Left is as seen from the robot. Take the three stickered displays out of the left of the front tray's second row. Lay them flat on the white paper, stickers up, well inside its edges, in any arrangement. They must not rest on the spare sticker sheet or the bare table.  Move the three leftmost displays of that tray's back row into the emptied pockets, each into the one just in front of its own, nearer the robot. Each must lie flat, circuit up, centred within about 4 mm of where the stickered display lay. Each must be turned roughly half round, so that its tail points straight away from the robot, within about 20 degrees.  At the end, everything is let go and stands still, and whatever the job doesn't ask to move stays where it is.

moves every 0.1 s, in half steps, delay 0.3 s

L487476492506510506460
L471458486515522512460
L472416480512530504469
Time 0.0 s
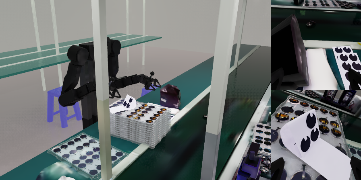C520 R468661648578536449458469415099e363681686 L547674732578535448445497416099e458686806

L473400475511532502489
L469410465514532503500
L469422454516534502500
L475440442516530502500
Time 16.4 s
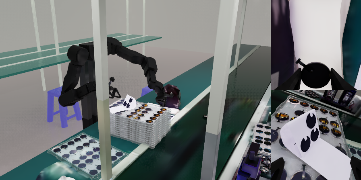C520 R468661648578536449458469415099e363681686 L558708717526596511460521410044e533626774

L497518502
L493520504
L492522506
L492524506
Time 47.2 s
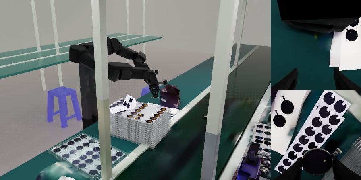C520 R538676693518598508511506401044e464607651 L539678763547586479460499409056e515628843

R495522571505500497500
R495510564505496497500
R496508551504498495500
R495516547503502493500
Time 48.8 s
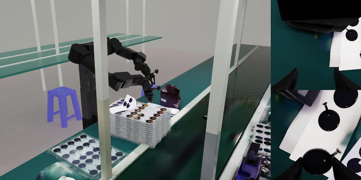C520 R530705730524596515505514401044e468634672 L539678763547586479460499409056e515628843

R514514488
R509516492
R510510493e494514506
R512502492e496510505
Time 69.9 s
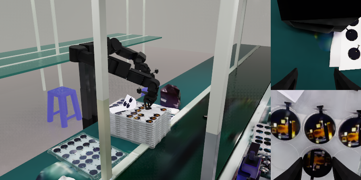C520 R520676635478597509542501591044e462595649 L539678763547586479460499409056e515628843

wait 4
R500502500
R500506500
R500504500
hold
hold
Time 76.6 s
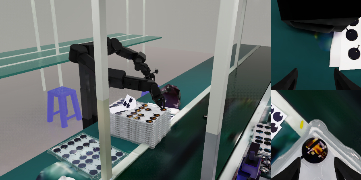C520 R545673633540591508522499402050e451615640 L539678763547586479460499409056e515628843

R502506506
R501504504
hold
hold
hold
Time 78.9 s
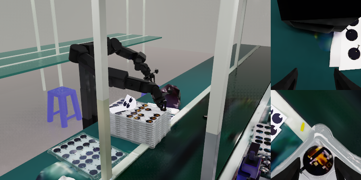C520 R548677634540591509522500402050e455615644 L539678763547586479460499409056e515628843

hold
R502502499
R502502499
R500502500500500500487
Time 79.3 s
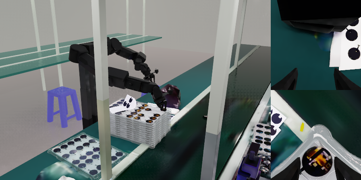C520 R548677634540591509522500402050e456615644 L539678763547586479460499409056e515628843

R501500502500500500487
R501500502500500500493
R501500502502500499494
R501500502500500500494
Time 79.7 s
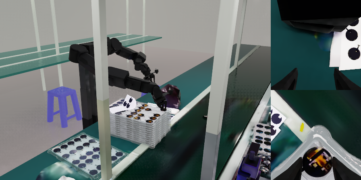C520 R548677634540591509522500403044e457614645 L539678763547586479460499409056e515628843

R501500502500500500504
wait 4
R500492500
R500486500
R500476500
R500472500
R497464499
R493454497
R489456498496486501500
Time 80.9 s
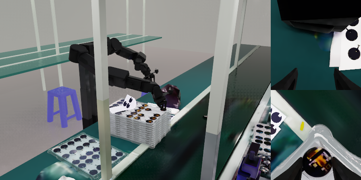C520 R548677635537593507522499402044e456614644 L539678763547586479460499409056e515628843

R485466503489474505500
R476470504484474508500
R463480510483472511500
R450486519485468510500
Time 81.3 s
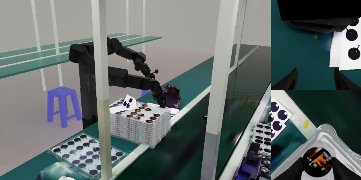C520 R546671637533594509534497406044e454613642 L539678763547586479460499409056e515628843

R441488520485470510500
R461490514492482506500
R465498519494484506500
R459500521496482508500
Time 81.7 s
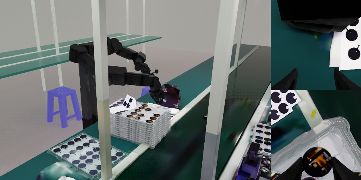C520 R537668641524597503552490415044e451611639 L539678763547586479460499409056e515628843

R459498521496480505500
R463498510496486505500
R476498504494462506500
R487500499490434507500e528450513
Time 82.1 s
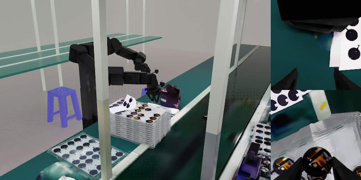C520 R532667645519598501561489421044e448611637 L539678763547586479460499409056e515628843

R498496475483426507500e550436531
R507482481483414507500
R509486496491412508500
R508484512500408507500
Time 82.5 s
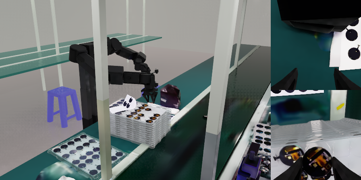C520 R527670646512599500591489459044e451606638 L539678763547586479460499409056e515628843

R497480502487390509500e536376550
R483484497478376515500e525398541
R472500502482384520500
R475514505491398516500
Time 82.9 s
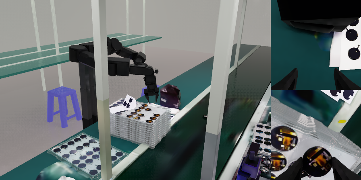C520 R531668645512599505597487520044e460592647 L539678763547586479460499409056e515628843

R479512502495402513500
R484502498498406511500e482508476
R492494488498418508500e481518472
R492500498511434509500
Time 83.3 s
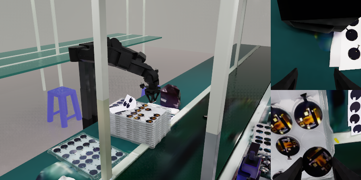C520 R529669646500600501548499588044e463582651 L539678763547586479460499409056e515628843

R488510479501456512500
R491506472496476512500e502526496
R494510477496476515500e506534501
R500518500505476514500
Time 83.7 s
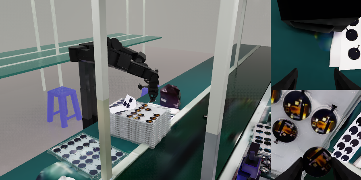C520 R528668647492600499494500600044e462584650 L539678763547586479460499409056e515628843

R504510499502488506500
R506506494499494503500
R499510491501492504500
R498516494499492506500
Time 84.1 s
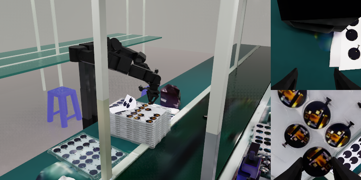C520 R527670645483598495477501597044e464589652 L539678763547586479460499409056e515628843

R497520499500488507500
R499512498501492504500
R500506493
R497502492
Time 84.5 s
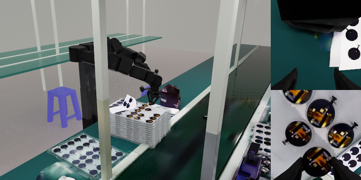C520 R527672645480598493468500595044e466591654 L539678763547586479460499409056e515628843

R497502495
R497502495
R497502495
R498502497
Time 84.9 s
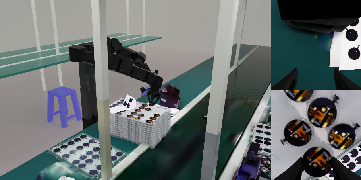C520 R527673644479598493468500595044e467593655 L539678763547586479460499409056e515628843

R496502498
R498502497
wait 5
R498504501
R497512502
R496512505
R497512507
R499512506
R501510504
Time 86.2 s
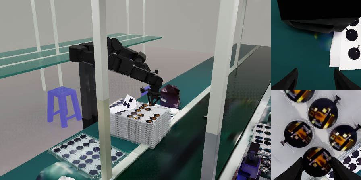C520 R527674644479598493468500595044e467593655 L539678763547586479460499409056e515628843

R499510503
R500506500e497512495
Re497510495
R505500511
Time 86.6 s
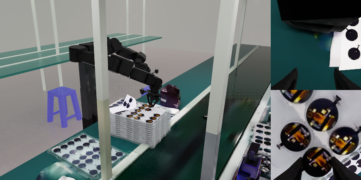C520 R526676643478597492468501595044e467595655 L539678763547586479460499409056e515628843

R503498508
R503498505
R502498506
R502500506
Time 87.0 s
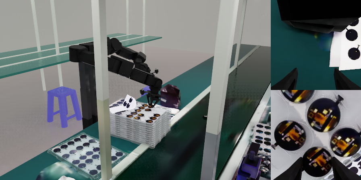C520 R527676644479597492467501594044e467596655 L539678763547586479460499409056e515628843

R501500504
hold
R501500502501500502521
R501500502500500500521
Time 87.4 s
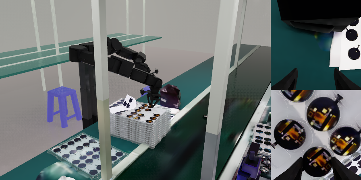C520 R527676644479597492467501594044e467596655 L539678763547586479460499409056e515628843

R501502497500502500514
hold
hold
hold
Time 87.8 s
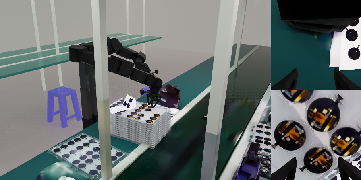C520 R527676644478597492468501595063e467596655 L539678763547586479460499409056e515628843

hold
R500498500
hold
R501492502
R500488500
R503480501
R502478503
R505468504
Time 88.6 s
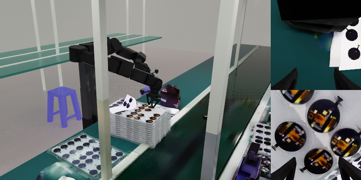C520 R526676644478597492468500595063e467595655 L539678763547586479460499409056e515628843

R503462505
R494466487501506494493
R483474468500516490493
R471484450500520490500
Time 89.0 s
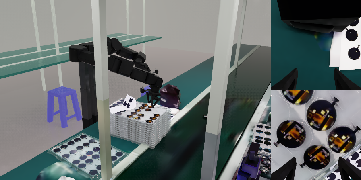C520 R527672645477597492468500595063e466593653 L539678763547586479460499409056e515628843

R471490457503518491500
R479492473503512493500
R484494480504508495500
R489494483503508493500
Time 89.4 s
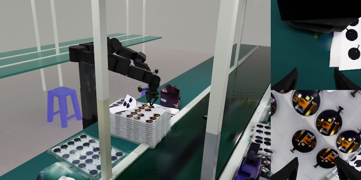C520 R523670636484599496483501599057e460590647 L539678763547586479460499409056e515628843

R488496482501508494500
R488496486501504497500
R497500495
R500504500
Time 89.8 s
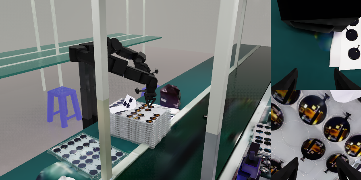C520 R521670633486599498489501599057e457590643 L539678763547586479460499409056e515628843

R498506501
R500506500
R498512501
R497512499
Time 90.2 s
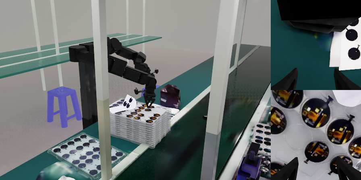C520 R521670632488599498490501599057e456590642 L539678763547586479460499409056e515628843

R498506497
R499500496
R499500496
R499500496
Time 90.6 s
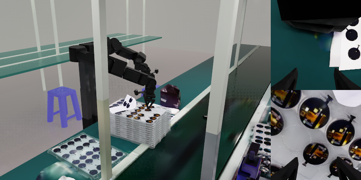C520 R520672632488599499490500599057e456591642 L539678763547586479460499409056e515628843

R499500496
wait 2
R499502498
R499504498
R500508500
R500512500
R499516498
R499514498
R500510500
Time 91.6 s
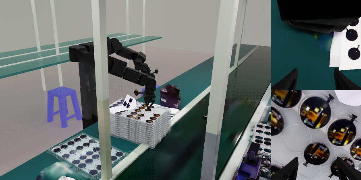C520 R520673632488599499490500600057e456591642 L539678763547586479460499409056e515628843

R501510502
R502508503
R502510503
R503510505
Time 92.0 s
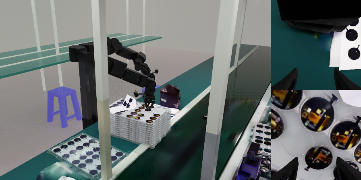C520 R520675631488599499491500600057e456593642 L539678763547586479460499409056e515628843

R504510507
R503510508
R503510508
R502506506
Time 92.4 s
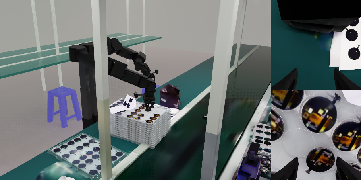C520 R520676631488599499491500600057e456593642 L539678763547586479460499409056e515628843

R502504506
R503504505
R503502505
R502504506
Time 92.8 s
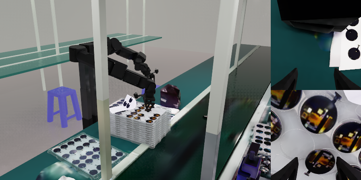C520 R520677631488599499491500600057e456594642 L539678763547586479460499409056e515628843

R502502506
R501502504
R501502504
hold
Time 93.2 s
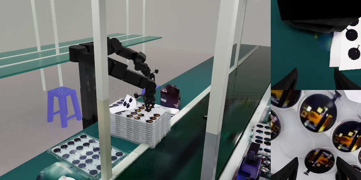C520 R520677631488599499491500600057e457594643 L539678763547586479460499409056e515628843

hold
hold
hold
R500504500
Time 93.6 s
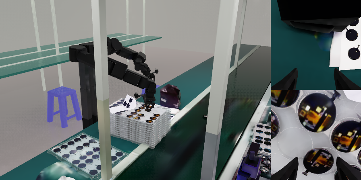C520 R521677631488599499490500600057e457594643 L539678763547586479460499409056e515628843

R500506500
R500504500500502500481
R502502499500502500481
R500502500501500502491
R499502503503500501494
R502502503502500499494
R499502503500500500494
